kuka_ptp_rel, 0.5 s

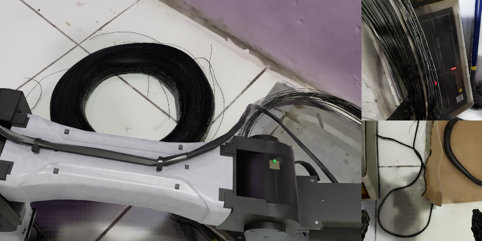R joints -14 76 100 -84 -6 -11, 275 -356 324, 50 0 -87, -1 -100 0, 94. L joints -53 111 102 -69 -14 50, 288 6 163, 31 -3 -95, -93 20 -31, 19. Camera 96 6 700, 37 34 -87, 67 -74 0

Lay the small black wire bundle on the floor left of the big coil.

L: PTP_REL {A1 0.05, A2 -0.06, A3 -0.40, A4 0.38, A5 -0.06, A6 0.27}
L: GRIP(0.0)
